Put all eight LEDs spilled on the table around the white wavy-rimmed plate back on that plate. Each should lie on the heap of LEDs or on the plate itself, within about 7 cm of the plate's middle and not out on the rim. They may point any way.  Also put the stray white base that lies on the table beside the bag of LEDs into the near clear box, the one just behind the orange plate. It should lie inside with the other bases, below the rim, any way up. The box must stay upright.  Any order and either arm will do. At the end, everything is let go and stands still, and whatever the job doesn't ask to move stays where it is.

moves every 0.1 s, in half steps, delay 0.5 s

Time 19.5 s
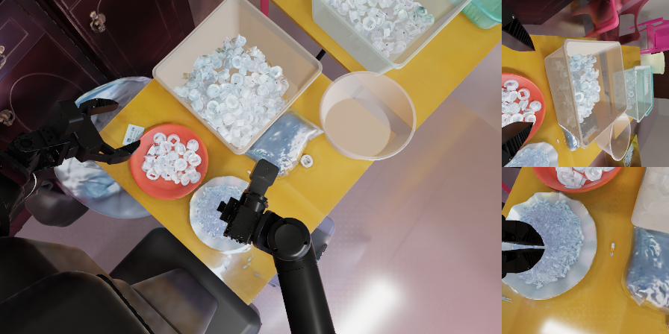C579 R491761269481598510588522457004e531680191 L442725317568559544554501416095e367659216

hold
hold
hold
R500498502500500500514
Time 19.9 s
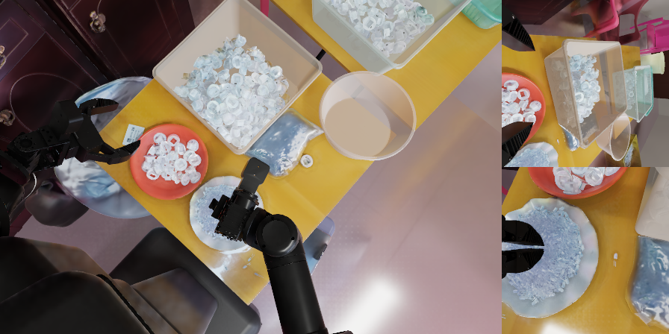C579 R487763270480597510587523457004e529680193 L442725317568559544554501416095e367659216

R500498502500500500509
R502486490500504500510
R506474480500506498505
R514480440496520492511
R520486408492534488509e504514396
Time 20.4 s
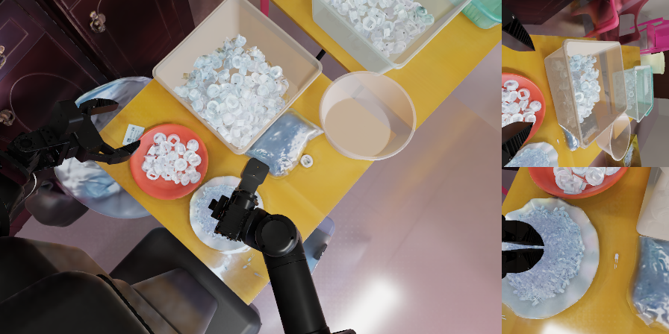C579 R487763270480598510587522457005e530680192 L442725317568559544554501416095e367659216

R518500380486542486506e494510380
R520504378484546484500
R512508392486538490500
R512508412490528494500
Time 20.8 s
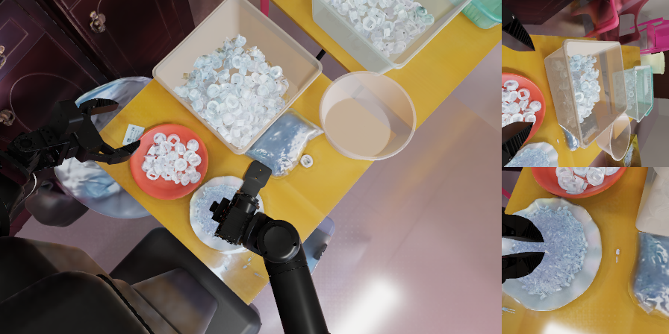C579 R490760267483598510586520452016e530681187 L442725317568559544554501416095e367659216

R510506440494516496500
R504506456496506498500
R502502480
R500502494
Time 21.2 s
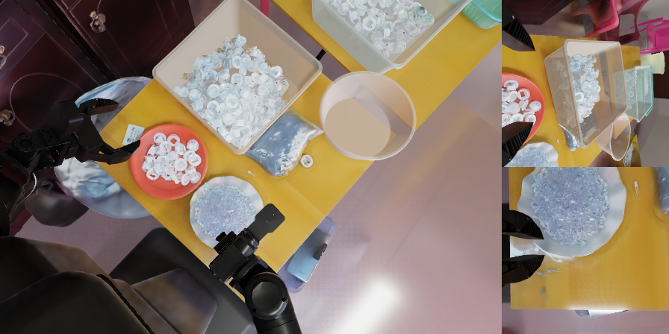C579 R496760242498600503566504425023e528682165 L442725317568559544554501416095e367659216

R500500500
hold
R504510504500508500500
R510520508500514500500
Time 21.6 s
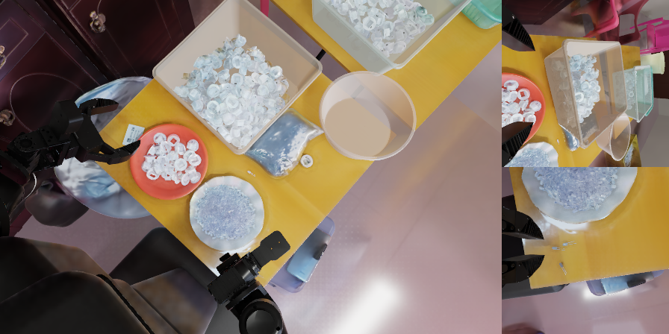C579 R498761233500600500561500421023e527681156 L442725317568559544554501416095e367659216

R510532506500516500500
R510538506500516500500
R504536500498510500500
R502530498
R500522498
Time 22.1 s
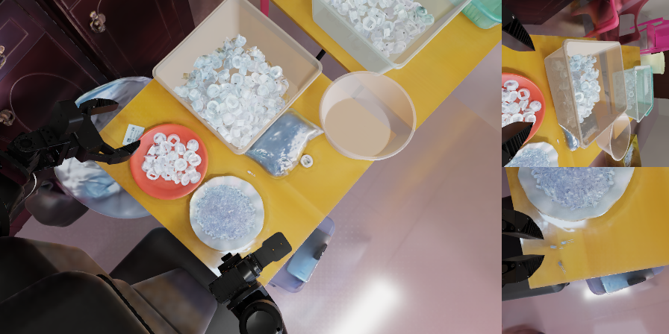C579 R499763234500600501557500418023e526682156 L442725317568559544554501416095e367659216

R498514500
R498506502500498500478
R498502500500498500478e510498504
R500502498500500500486
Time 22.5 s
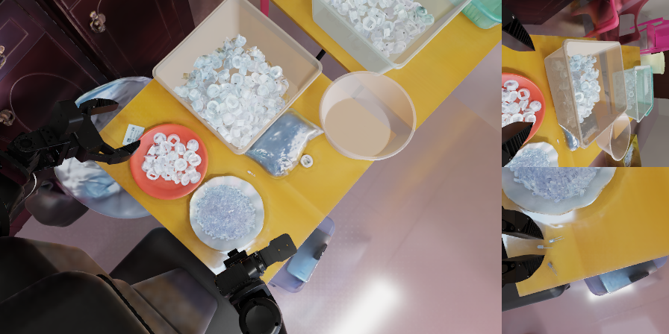C579 R500770235500600501550500414023e524683157 L442725317568559544554501416095e367659216

R502502496
R502502496
R500502496
R500502496
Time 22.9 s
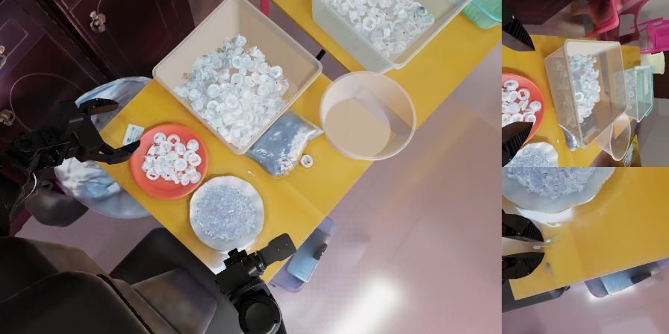C579 R500771235500600501551500414004e524683158 L442725317568559544554501416095e367659216

R502502496
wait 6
R500488498
R500474500500498500498
R488448526504488504498
R482434548506480506497
R474446584510474506498
R464468604512470506498
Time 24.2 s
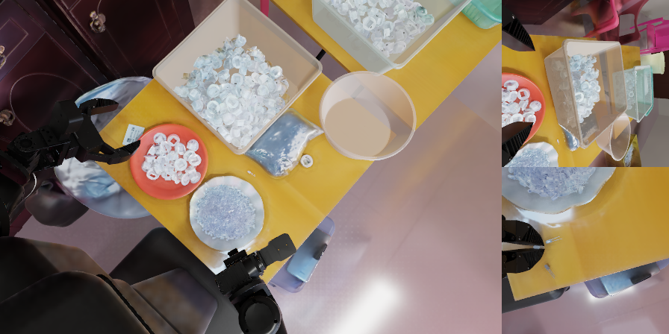C579 R501771235501600500551500414004e526683159 L442725317568559544554501416095e367659216

R466488598510472506498
R472498588508476506498
R478508568504482504498
R482514556504488502498
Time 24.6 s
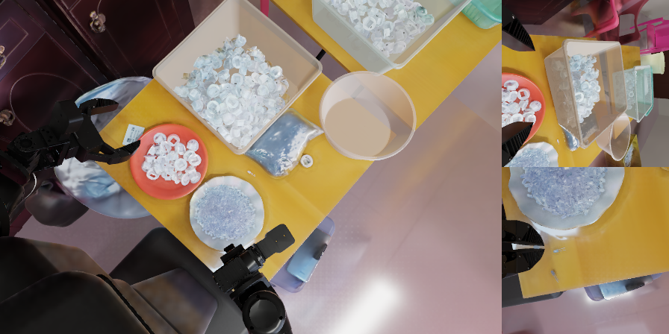C579 R497761243497600503561505421004e527683164 L442725317568559544554501416095e367659216

R488518532502494502498e510490544
R494518516e514490530
R502510506
hold
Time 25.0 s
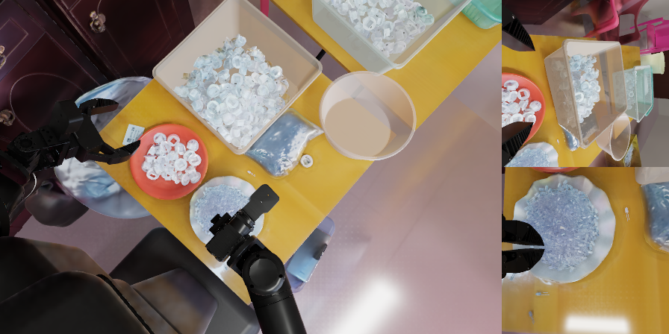C579 R490760261492599508574511433004e528683179 L442725317568559544554501416095e367659216

R496496504
R496496506
R496496504
hold
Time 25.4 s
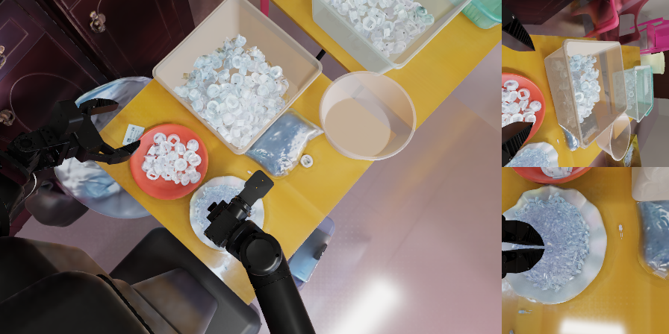C579 R489763265491599508575512435004e529682186 L442725317568559544554501416095e367659216

hold
hold
R500500500500500500514
R500500500500500500509
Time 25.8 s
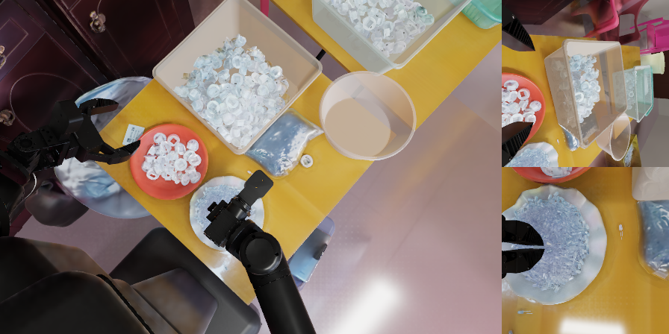C579 R489763265491599508575512436004e529682187 L442725317568559544554501416095e367659216

R504488494498498500510
R506476486
R522478460498498494511
R532484430496496492509e540488450
R534498408492496492506e544484440
R538504406492494490500
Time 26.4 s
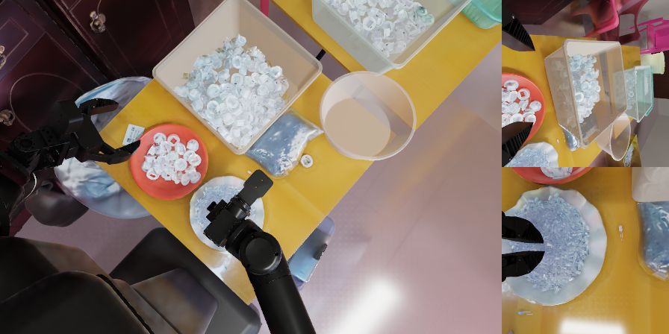C579 R488762265490599507576512436012e530682185 L442725317568559544554501416095e367659216

R530510418492494492500
R524512430494496494500
R514508454
R508506468
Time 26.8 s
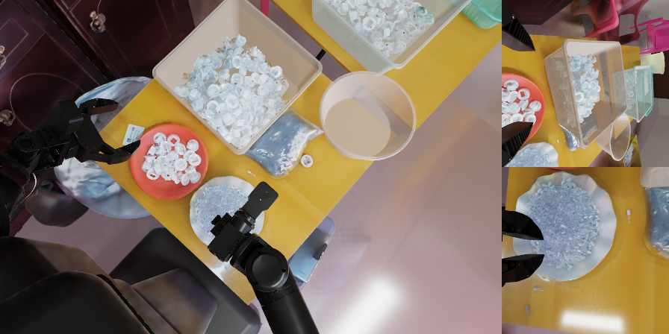C579 R495759252495600504578506437022e535680178 L442725317568559544554501416095e367659216

R502502486
R500502494
hold
hold
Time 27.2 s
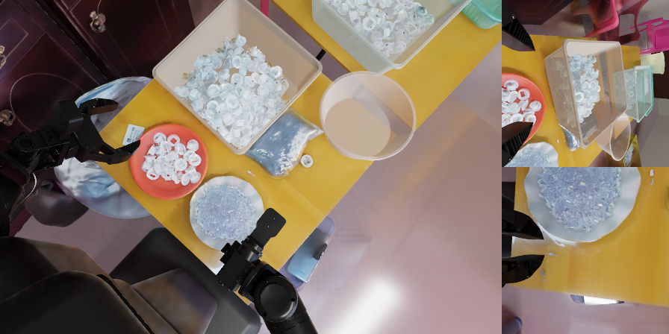C579 R501761238500600500579500439023e540677169 L442725317568559544554501416095e367659216

hold
hold
hold
R504510506500502500493
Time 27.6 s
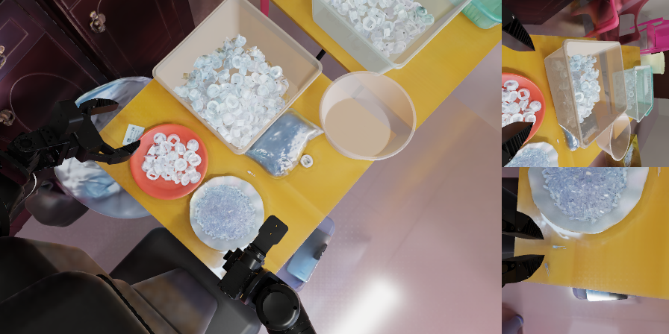C579 R501761237500600500579500439023e541677166 L442725317568559544554501416095e367659216

R510520512500506500493
R514532512500508498494
R514536512500508498500
R508534506
R506530502
R504522500
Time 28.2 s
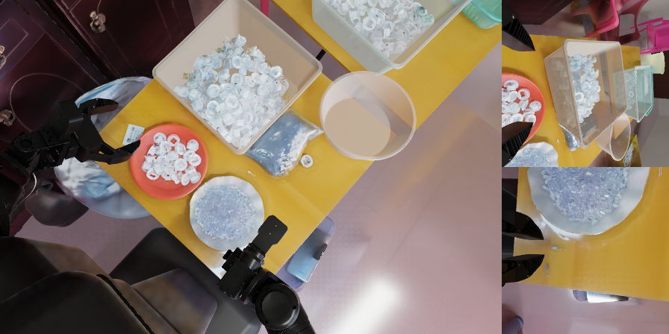C579 R501763237499600500578501438018e540677167 L442725317568559544554501416095e367659216

R504514500
R504506500
R504502500
R504502500500500500485
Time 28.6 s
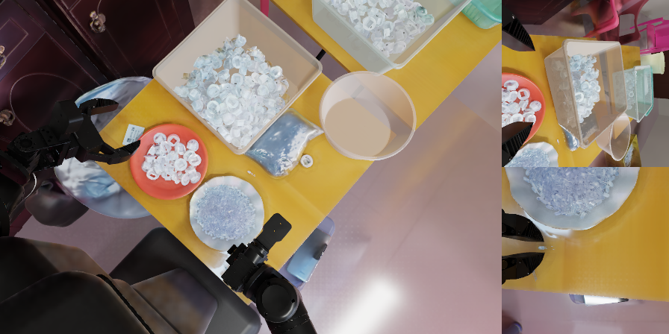C579 R503770239500600501576501435016e538678169 L442725317568559544554501416095e367659216

R504502500500500500485
R504502500498500500491
R504502498
R504502498
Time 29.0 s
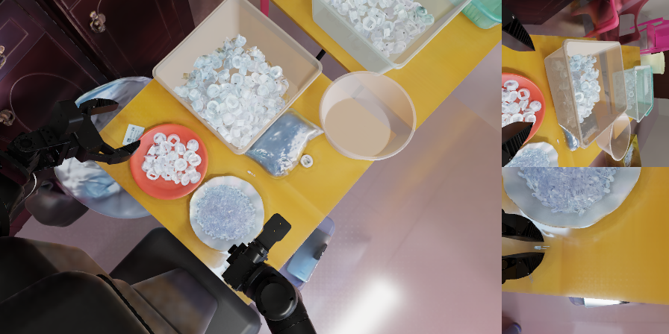C579 R503771239500600500576501435016e538679169 L442725317568559544554501416095e367659216

R504502498
R504502498
R504502498
R504502498
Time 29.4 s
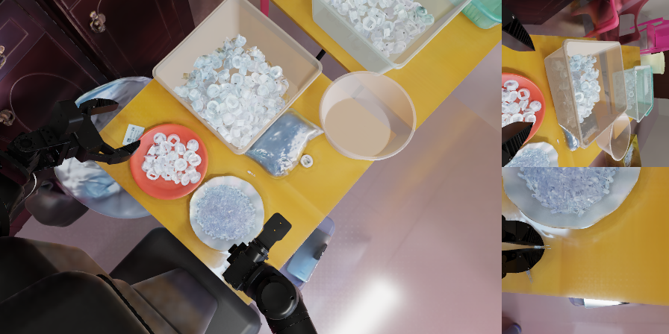C579 R503771240499600500576501435003e538678169 L442725317568559544554501416095e367659216

R504502498
R504502498
R504502498
R504502498
R504502498
R502486498500502500498
R502468498502504500498
R490438524506518504498
R476420546510530510498
R456442582516540512498
R444472602518546514498
R440496600516542512498
R452510590514538508498
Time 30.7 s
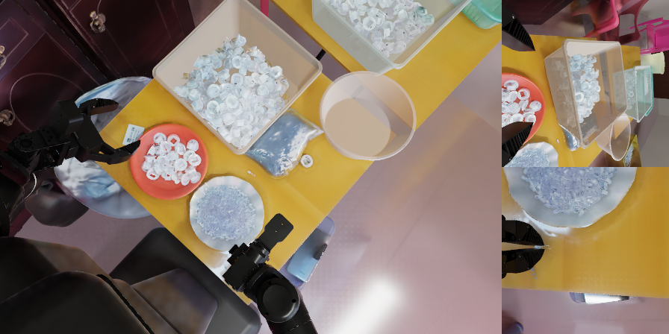C579 R503767240499600501574501432004e538679169 L442725317568559544554501416095e367659216

R460518570510528506498
R468524554506520506498
R484524534502510502498
R492522518
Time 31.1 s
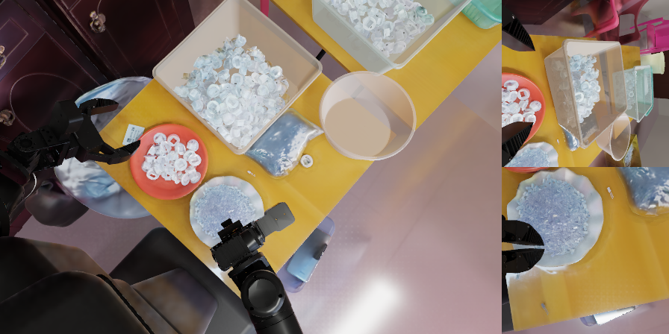C579 R494757257493599513550515415004e530682171 L442725317568559544554501416095e367659216

R498512508e508496514
R500502504e512496508
R504498502
hold
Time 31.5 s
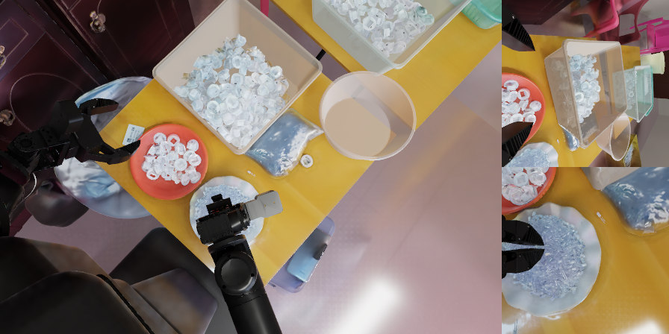C579 R486761272492597521533523408004e519686179 L442725317568559544554501416095e367659216

hold
hold
R500498502500500500514
R500500500500500500509
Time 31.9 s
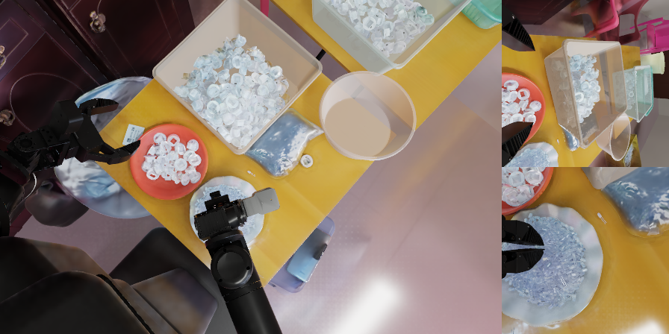C579 R486763273493598521533522408004e518686181 L442725317568559544554501416095e367659216

R504488492500502500510
R506478482
R518480450494516500511e516498460
R532484424488528498509e512500444
R534494402484536498506
R536500396482542498500
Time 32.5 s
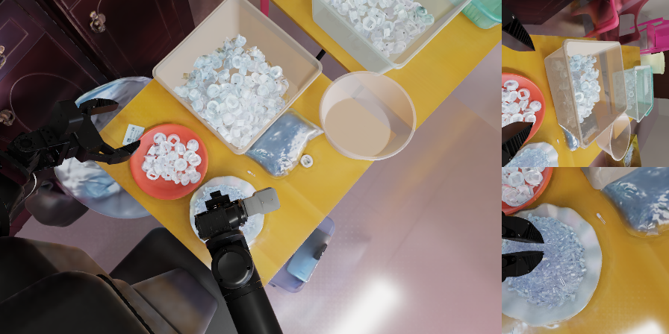C579 R487762273493597521532522408012e519686180 L442725317568559544554501416095e367659216

R538508392480542500500
R536510398482542502500
R532510414486532502500
R526508430490522502500
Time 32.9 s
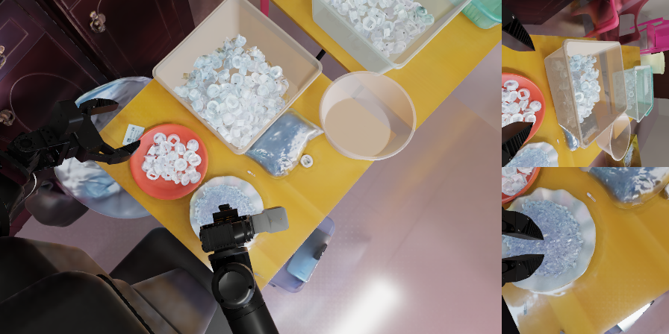C579 R493759259498599515515515402022e521685171 L442725317568559544554501416095e367659216

R518504452496512502500
R510504466
R506502484
R502502494
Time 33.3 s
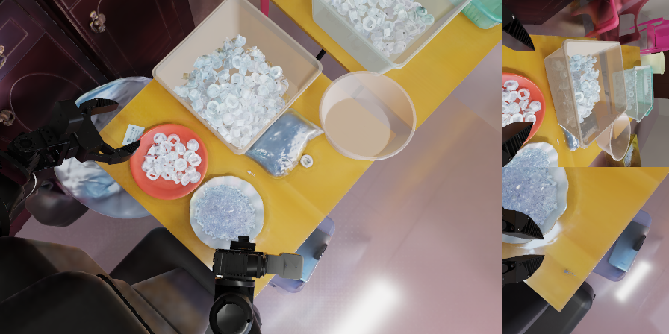C579 R501760239501600503487503401023e519684158 L442725317568559544554501416095e367659216

hold
hold
hold
R506510498498504500500
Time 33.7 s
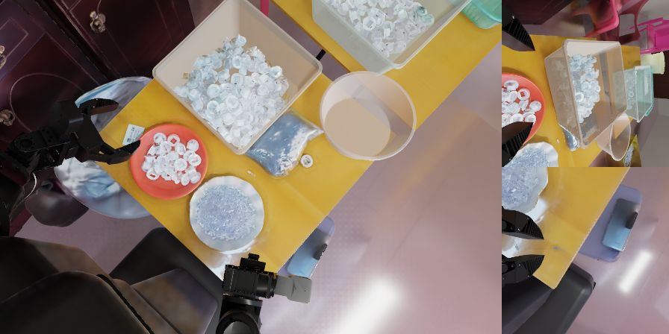C579 R504761231500600501482501402023e520683152 L442725317568559544554501416095e367659216

R512520498498506500500
R514532498500508500500
R514538498500510500500
R508536496498506500500
R504530498
R500520498
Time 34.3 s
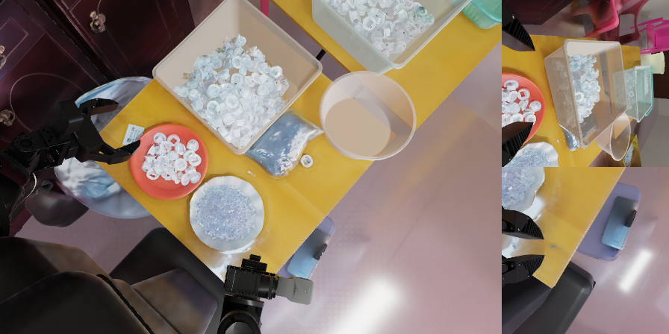C579 R505763231500600500480500402023e520683152 L442725317568559544554501416095e367659216

R502512500
R502506502500500500478
R502502502500500500478
R502502500500500500486
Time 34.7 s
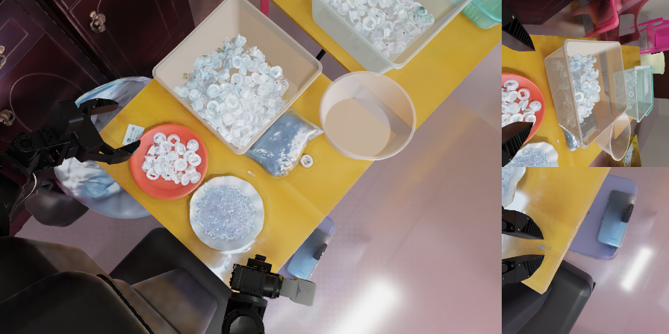C579 R507770231500600500476500403023e519683153 L442725317568559544554501416095e367659216

hold
hold
hold
R500488502
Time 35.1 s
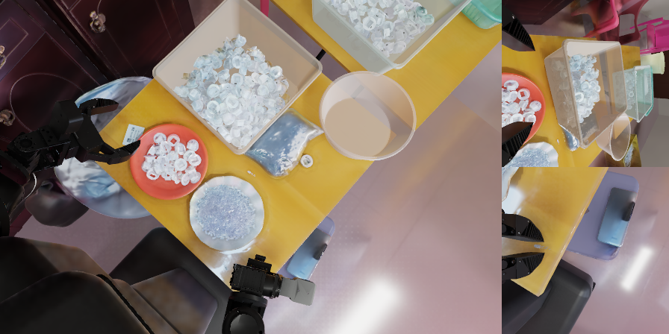C579 R507771231500600500476500403003e518683153 L442725317568559544554501416095e367659216

R500472504500496500498
R490452528502482498498e528498516
R482442550506470498498
R472452584510456498498
R466468598510446498498
R462482608510442500498
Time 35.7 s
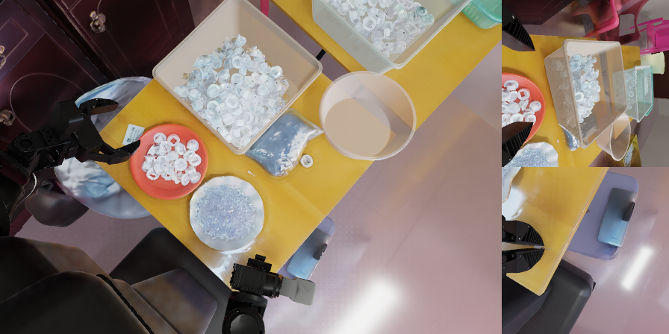C579 R507769231499600500477500403004e520683155 L442725317568559544554501416095e367659216

R466494604508444500498
R472502594508454500498
R476506584506462500498
R480512564504472500498
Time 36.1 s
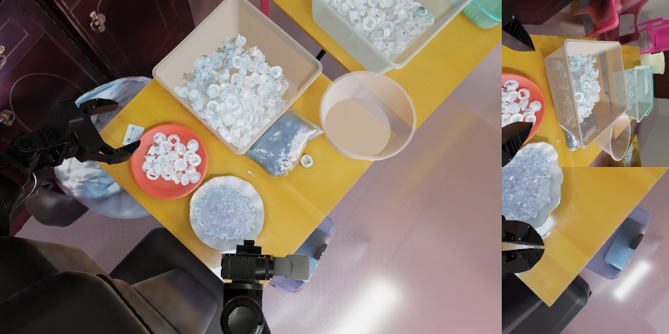C579 R500760246499600505507505400004e525683164 L442725317568559544554501416095e367659216

R486514554504480500498
R492520530500490500498
R498518518e504492532
R500512506e508492518
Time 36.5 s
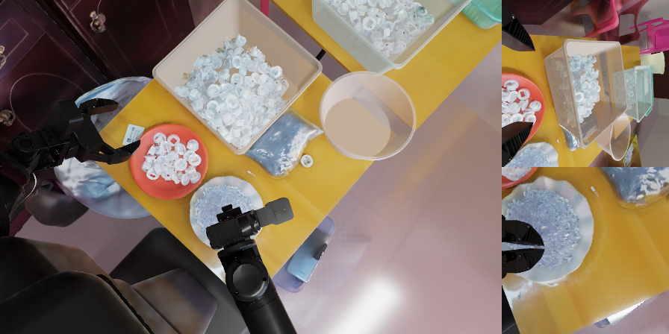C579 R493759265495599509541511409004e527683180 L442725317568559544554501416095e367659216

R504502504
hold
hold
hold
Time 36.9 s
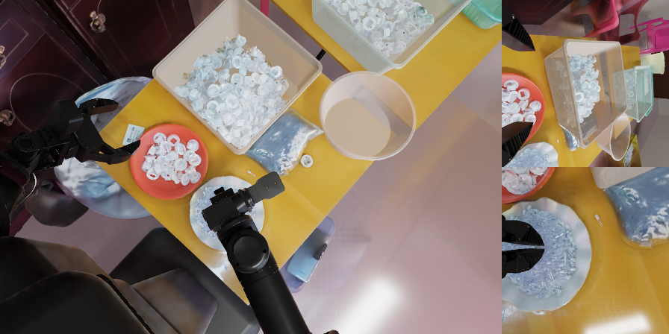C579 R490763272493599510548513413004e527682189 L442725317568559544554501416095e367659216

R500500502500500498514
R500500502500500498509
R500490492500494500510
R502478482500490500500
R500478462498468498511
R496484446498448496509e558472496
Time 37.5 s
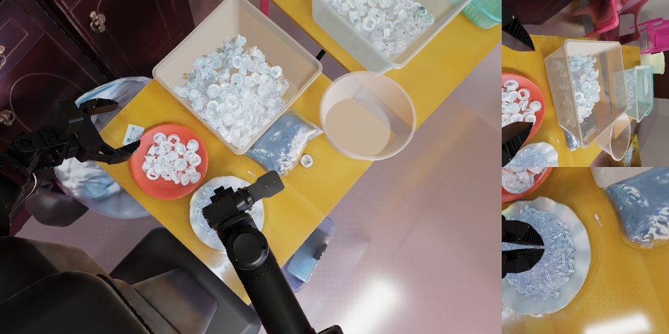C579 R490763273494599511549512413005e528681191 L442725317568559544554501416095e367659216

R504492440498438494506e562466504
R504494440498432494500
R502498442496430494500
R500500444498430494500
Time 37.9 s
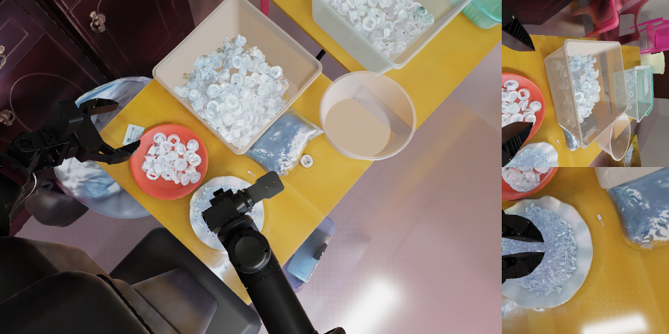C579 R490760269493599509559512420017e532679190 L442725317568559544554501416095e367659216

R502502444500430494500
R504506442500430494500
R502506442500432492500
R500506442500434492500
